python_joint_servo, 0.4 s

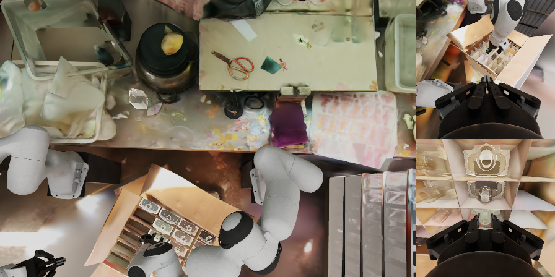R joints -23 -49 145 -102 23 131 -86, -314 39 -13, 25 -5 -97, 44 90 7, 26. L joints -95 -78 -66 -145 -39 105 -100, -360 335 301, 13 -50 -85, -97 -26 0, 1. Camera -89 -187 1456, 17 1 -99, 4 -100 0
right.servo_j([-0.407, -0.862, 2.526, -1.782, 0.395, 2.288, -1.506])
right.gripper.move(0.026)
left.servo_j([-1.666, -1.369, -1.152, -2.530, -0.673, 1.840, -1.741])
left.gripper.move(0.001)

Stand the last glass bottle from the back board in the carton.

right.servo_j([-0.400, -0.870, 2.517, -1.776, 0.393, 2.299, -1.500])
right.gripper.move(0.004)
left.gripper.move(0.000)
